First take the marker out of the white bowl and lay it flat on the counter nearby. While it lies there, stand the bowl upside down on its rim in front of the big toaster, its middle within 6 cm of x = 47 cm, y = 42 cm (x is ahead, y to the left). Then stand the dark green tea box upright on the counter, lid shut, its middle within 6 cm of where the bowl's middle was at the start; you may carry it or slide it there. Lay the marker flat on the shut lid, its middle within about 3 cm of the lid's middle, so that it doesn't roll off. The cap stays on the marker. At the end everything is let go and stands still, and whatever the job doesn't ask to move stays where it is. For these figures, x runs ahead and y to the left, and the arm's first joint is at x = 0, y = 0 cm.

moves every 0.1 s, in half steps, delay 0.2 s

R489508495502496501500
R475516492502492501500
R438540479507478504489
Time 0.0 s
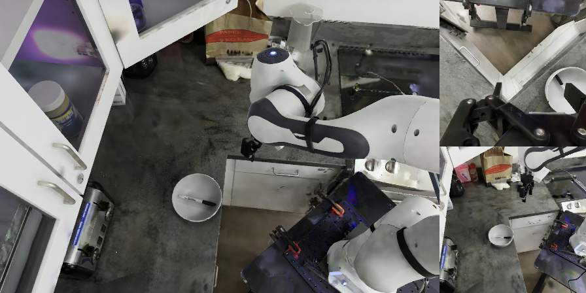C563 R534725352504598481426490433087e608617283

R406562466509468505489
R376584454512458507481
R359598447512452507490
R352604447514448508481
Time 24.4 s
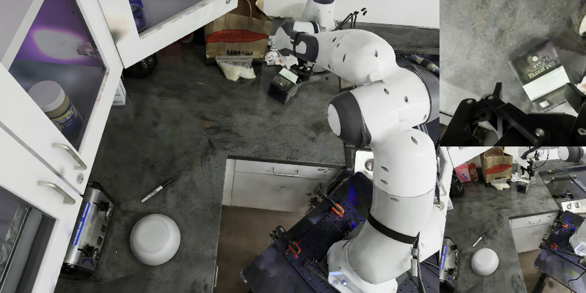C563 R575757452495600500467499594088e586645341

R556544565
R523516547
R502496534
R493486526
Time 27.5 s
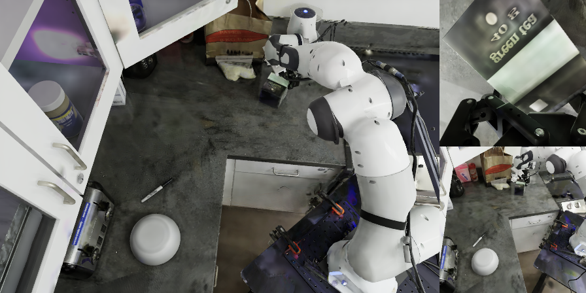C563 R569781460499600498471502596088e581665353

R392486413504506498500
R392486415504500498500
R393486418504492498500
R394488421505486496500
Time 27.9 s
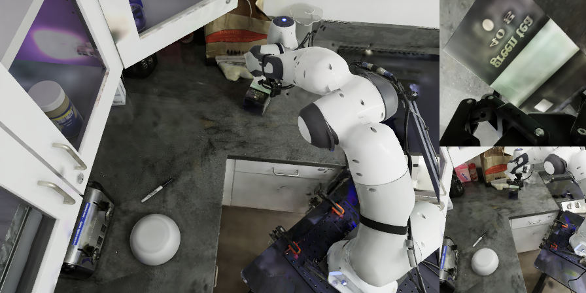C563 R553781452499600498474502596088e574661348

R395488419507480497500
R396490417507474497500
R401490413507468497500
R404490411505462496500
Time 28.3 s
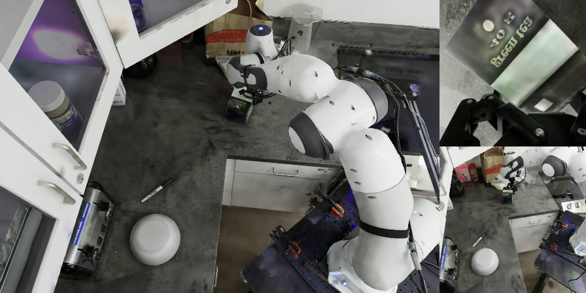C563 R532780440498600498465502593088e567658342

R410488405505456496500
R413488400507452497500
R419488394505448499500
R426488387505448499500
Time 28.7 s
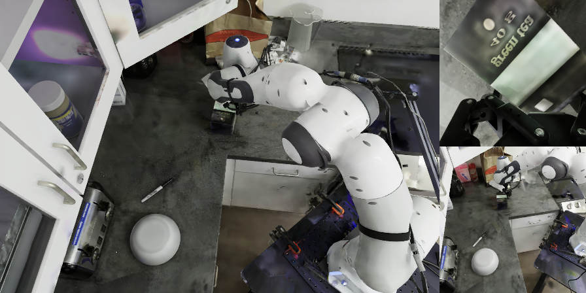C563 R514781428499600498448502585088e562657337

R435488380505448499500
R442488376505448499500
R452488368505450499500
R460488363507450497500
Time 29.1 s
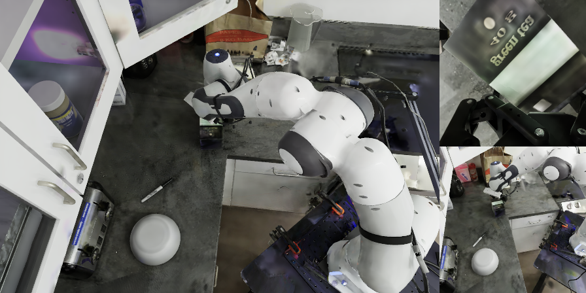C563 R500781415499600497430501572088e559654332

R472488358507454497500
R478488355505458499500
R489486353505464499500
R497486352507468500500
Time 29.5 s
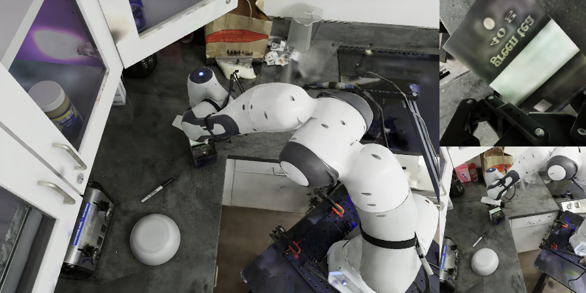C563 R489781395500600497414501551088e556649324

R505486358507476500500
R511486364507482500500
R516486381506490501500
R521486396506498501500
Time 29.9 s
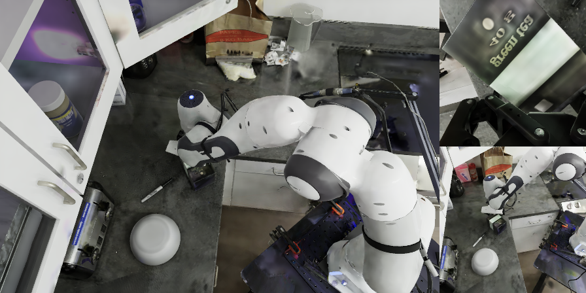C563 R484781375500600497407501537088e556644317

R522486410507502500500
R523486420507506500500
R520488433507506500500
R519488442506506501500
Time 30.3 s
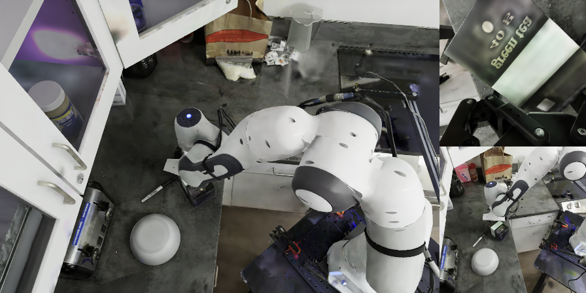C563 R483781361500600497406501535088e557640311

R522488460506504501500
R523490474506504501500
R521490485506502501500
R519490488506502501500
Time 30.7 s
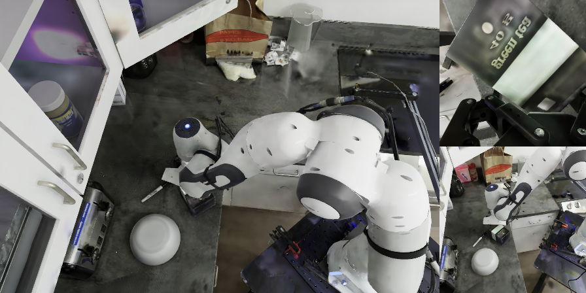C563 R483780354500600497407501537088e558638308

R519490488506502501500
R519490488506502501500
R519492488
R518494490
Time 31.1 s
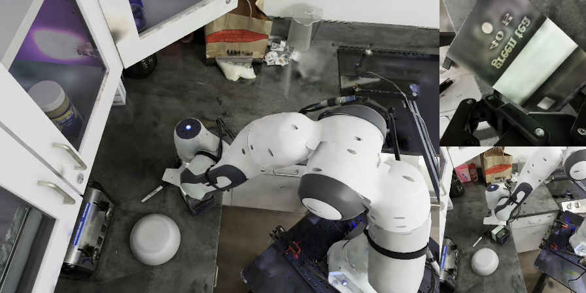C563 R483780353500600498407501538088e558638307

R513498494
R507502500
R502504504
R500504504
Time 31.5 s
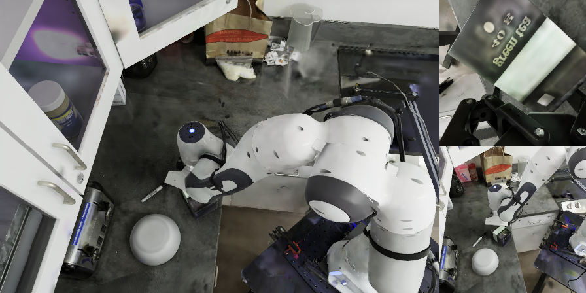C563 R485779352499600500407500538088e560636306

R498504503
R496504502
R495504501
R495504501
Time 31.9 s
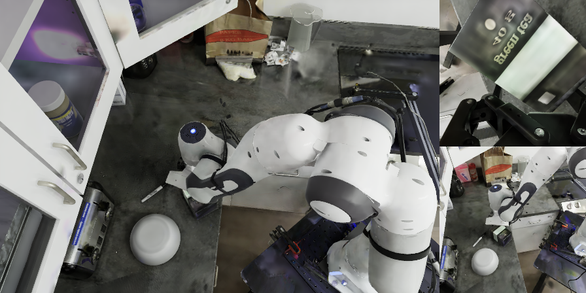C563 R486779352500600500408500538088e560635306

R495504501
R496504502
R496504502
R496504502
R496504502
R495504504
R495502504
R496502502
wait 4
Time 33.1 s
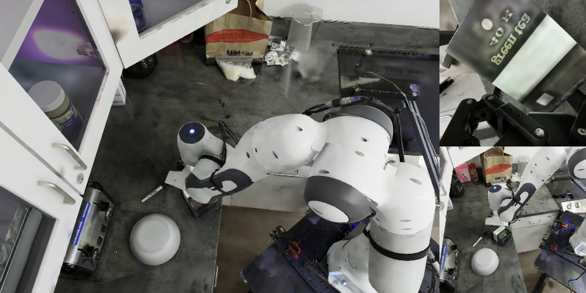C563 R485779352500600500408500538088e560636306

R503490511
R504482524
R507454527500502500500
R509426527498504499500
R502396513497510498500
R496370500497516498500
R458388481497528498483
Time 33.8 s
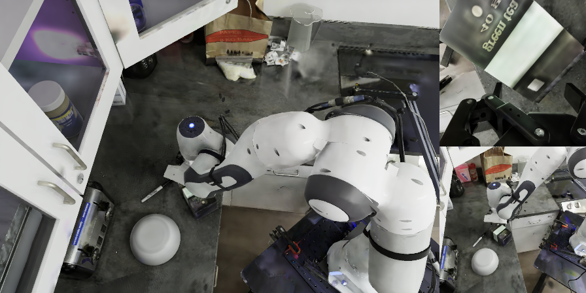C563 R484775356499600501408499540088e561635306

R425414466498538496483
R383456454498548496467
R354488448498556496477
R353530457499552495473
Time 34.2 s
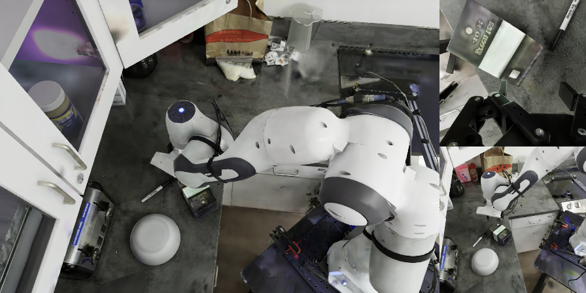C563 R476759355498600500415498552072e564632303

R359562465499548495483
R397600481496534495489
R427624493496524495500
R458610500495514497500
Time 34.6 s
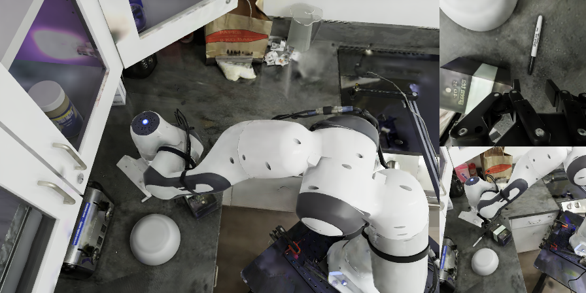C563 R456761348498600502429497570041e554640302

R472586504496510500500
R477546503496506502500
R483514501496506502500
R485496498496504502500
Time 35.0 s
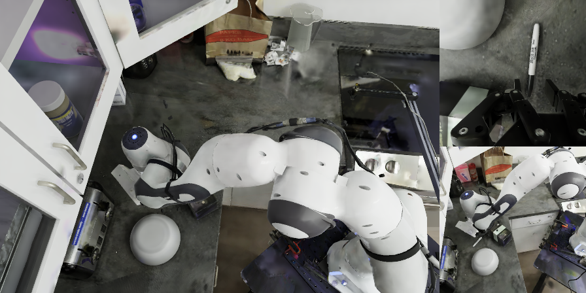C563 R451777347501600501433500575040e544651303

R488490497496504502500
R493494496496504502500
R497496493495504501500
R499498495
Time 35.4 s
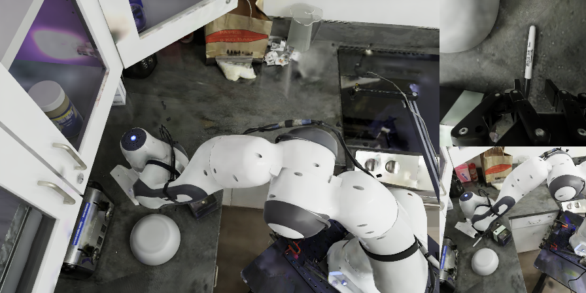C563 R449778348501600502434499575040e542653304

R500498496
hold
hold
hold
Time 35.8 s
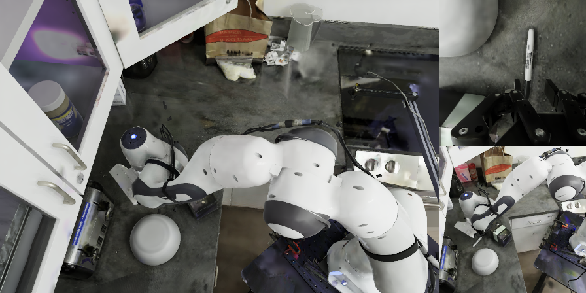C563 R449778347500600500435500576040e542653304

hold
hold
hold
hold
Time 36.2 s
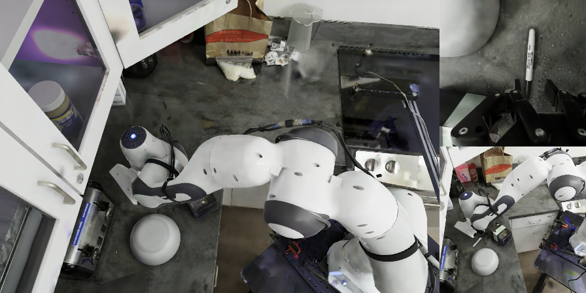C563 R449778347500600500435500576040e542653304

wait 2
R496516495500500500500
R493530493
R487550490500504500500
R483564490
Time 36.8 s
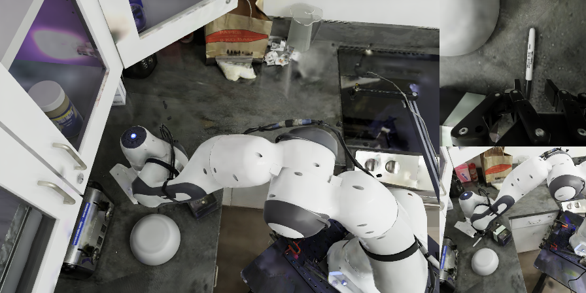C563 R449779347500600500435501576040e542654304

R481564493
R480560497502504504500
R481542500504504505500
R483524501504504505500
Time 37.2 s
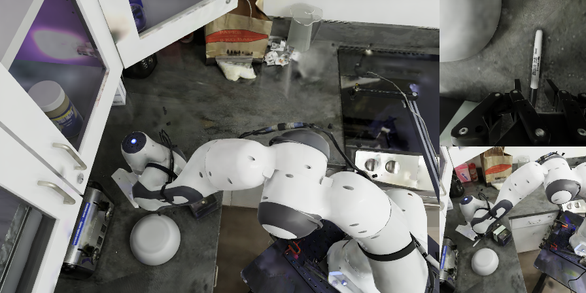C563 R449786346502600498435503576040e540657304

R484508500504504505500
R486502501504504505500
R487500499504504505460
R489502498502504504460
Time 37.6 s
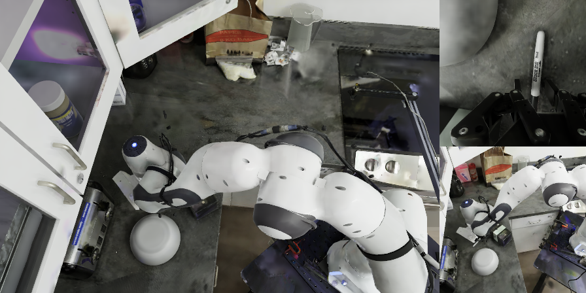C563 R449790346502600499435502576040e538660305

R490502496502502504462
R495504497502502501472
R497504498502502501481
R501502498502500501490
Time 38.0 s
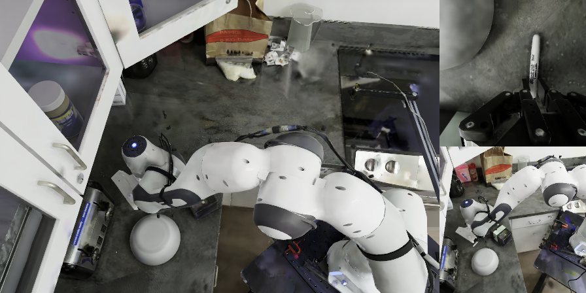C563 R447790346500600499436501577015e538661305

R503488499502500501490
R505476499501500498490
R512434500
R516394500
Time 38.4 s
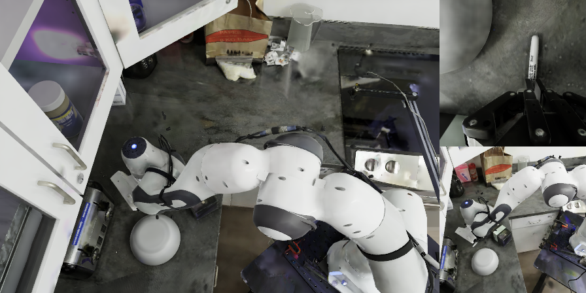C563 R446790346499600500437500577010e538660304

R524346499499498497490
R535316496500496496490
R556328490500482496490
R574354487500470493490
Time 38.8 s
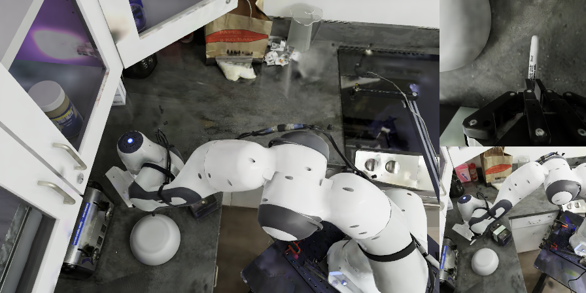C563 R444778346498600500437498578010e541655303

R595408483500446493490
R609450482500430493490
R617480480500418493490
R617490480500410496490
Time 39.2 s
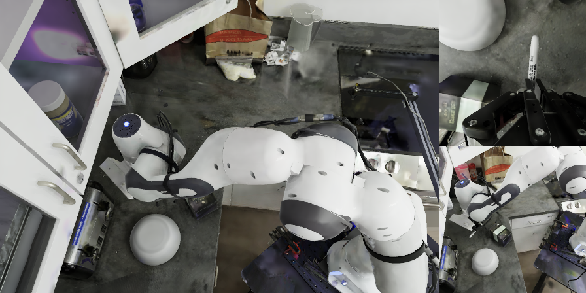C563 R448758345498600500426498567010e549644301

R615490481501406498490
R613488480501404498490
R614484478500404500490
R613482480500402500490
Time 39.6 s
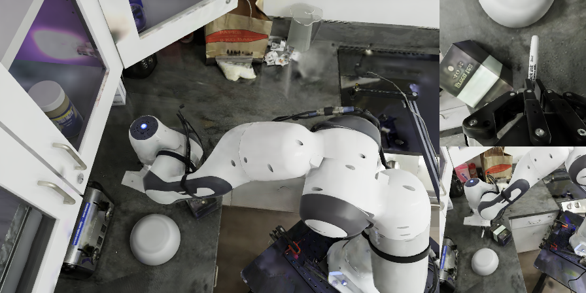C563 R461759343500600500405500531010e557637301

R610482481500404500490
R609482482502406501490
R597492484503420499490
R587502485503432499490
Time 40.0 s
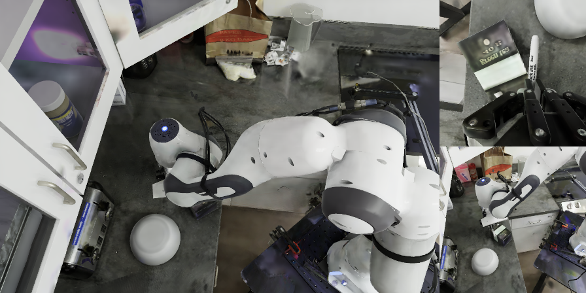C563 R472759341500600499401500486010e565631301

R565514490503452499490
R546524493503468499490
R534516498503480499490
R525506501503488499490
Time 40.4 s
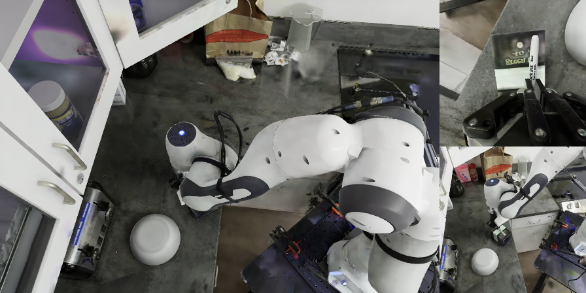C563 R481761339500600499409500458010e570628300

R520498503502490501490
R516496505502492501490
R516494505503492499490
R517494503503492499490
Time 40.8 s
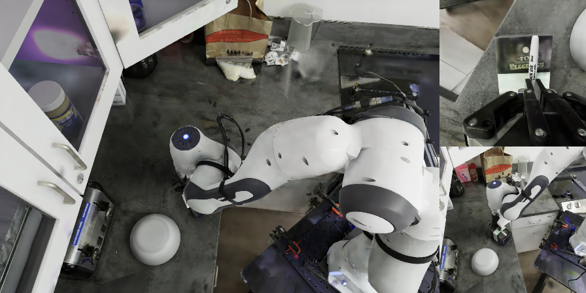C563 R483763338500600499411499454010e570628300

R517494503501494498490
R513492501
R509492501
R505492499
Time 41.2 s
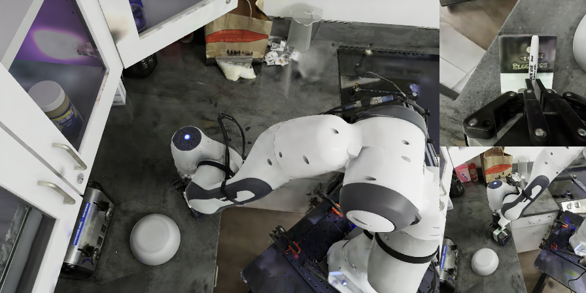C563 R484764339500600500412500452010e571628300

R504496498
hold
hold
hold
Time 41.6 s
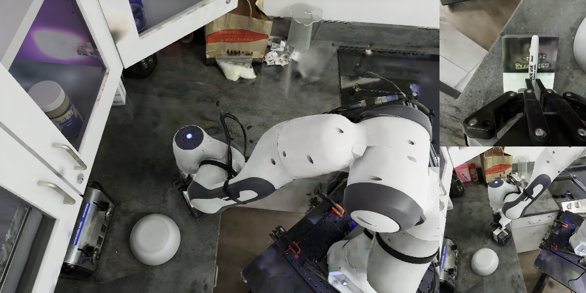C563 R485762339500600500413500451010e572627300

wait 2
R500512500
R500522500
R499532502
R496540502
R492536505
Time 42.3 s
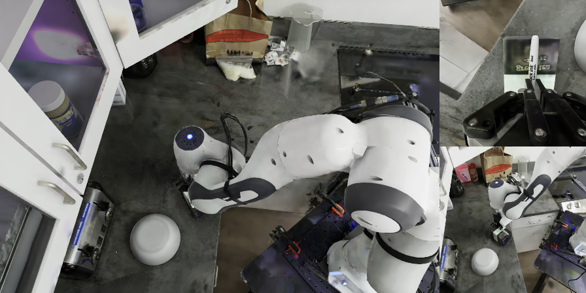C563 R485763339500600500413500451010e572627300

R490528505
R487518506
R487512506
R487510506502500504514
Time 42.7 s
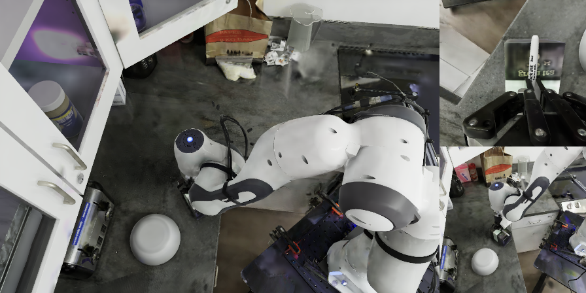C563 R486766338502600499413501451010e570628301

R490510505502500504507
R492508505501500503525
R496504502500502500518
R499486502500502500516
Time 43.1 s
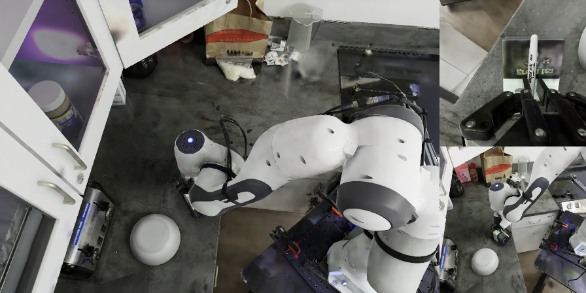C563 R485767339500600500413500451017e570628301

R496470502500502500507
R497428505
R499390506
R495362520499502497527
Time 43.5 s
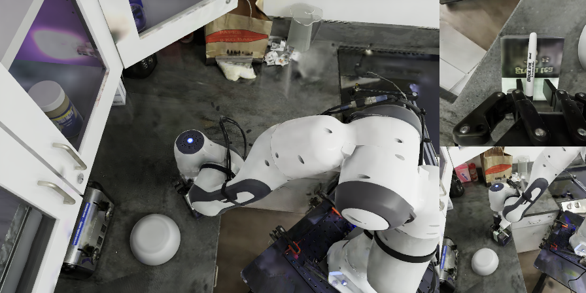C563 R484767339499600500413500451035e570628301

R490348531499500497527
R492374533499500497533
R497408528498500496524
R503450514498498496515
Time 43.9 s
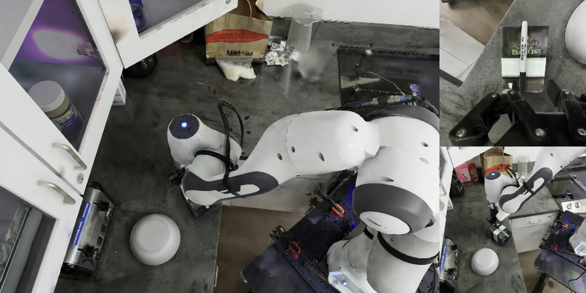C563 R481750343499600501412499452050e575625299

R508478502496498495507
R509490496496498495500
R509492494496498495500
R509492494
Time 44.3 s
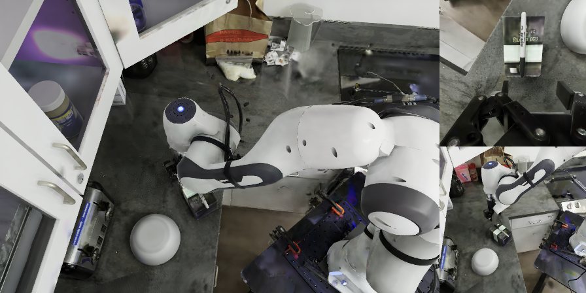C563 R480743346499600501412499452070e578624298

R508492495
R505492496
R502492497
R500494496
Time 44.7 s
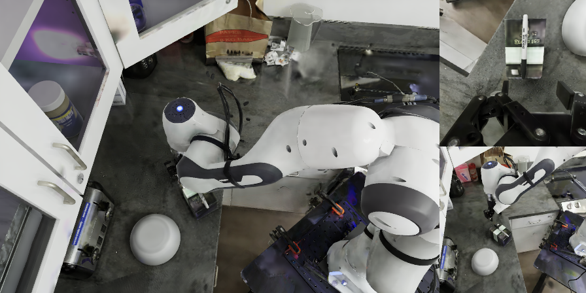C563 R481742346500600501412500452070e578624298

R500496496
R500498496
R500498496
hold
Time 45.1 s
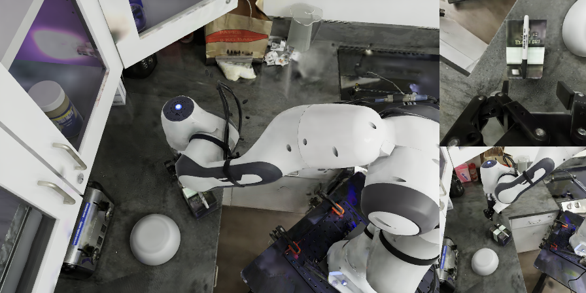C563 R481742346501600500413501451070e578624298

hold
hold
hold
hold
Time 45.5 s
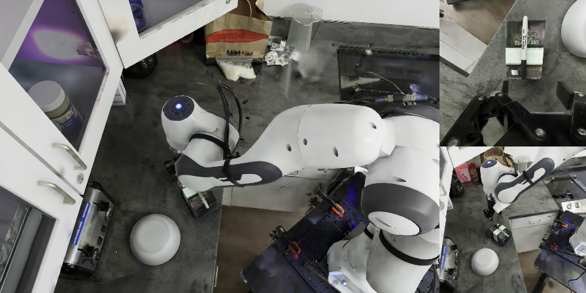C563 R481742346501600500412500452070e578624298

hold
hold
hold
hold
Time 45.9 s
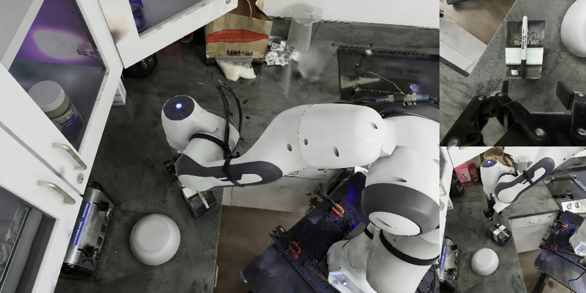C563 R481741346500600500412500452070e578624298

hold
hold
hold
hold
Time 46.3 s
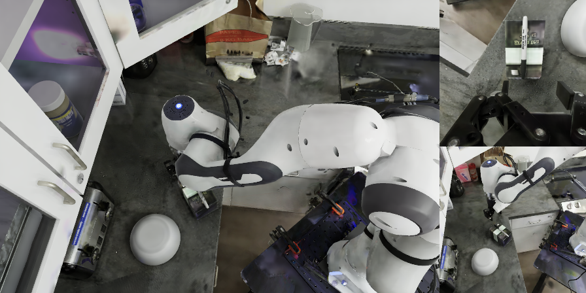C563 R481741346500600500412500452070e578624298

hold
hold
hold
hold
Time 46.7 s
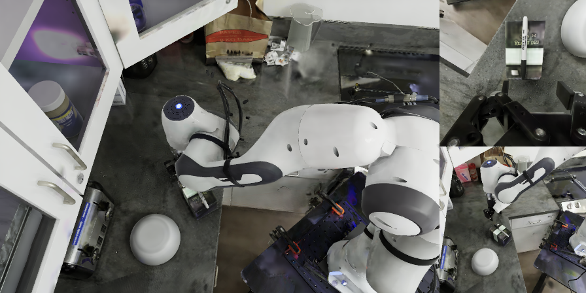C563 R481741346501600500412500452070e578624298

done
